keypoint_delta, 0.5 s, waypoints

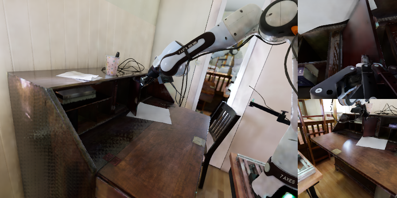R -9 231 899, -47 81 34, -60 -1 -80, 1. Camera 434, 5 33 94, 99 -16 0

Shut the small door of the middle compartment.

R441522487466481499475481504
